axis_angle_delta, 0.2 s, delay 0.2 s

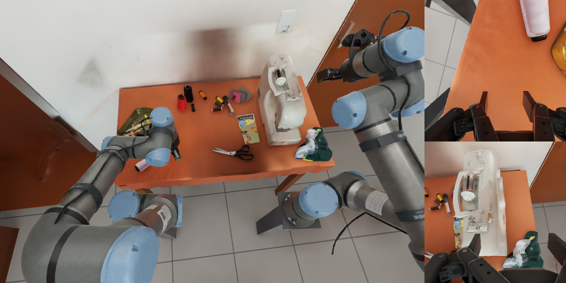R 377 -403 428, 48 1 -88, 1 -100 -1, 88. L 261 198 94, 0 0 -100, 91 42 0, 50. Camera -166 40 1037, 45 -2 -89, -4 -100 0

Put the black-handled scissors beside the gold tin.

left position: 1.2 -12.9 -0.9; rotation: 0.00 0.01 -1.00 11.6; gripper: 5.0
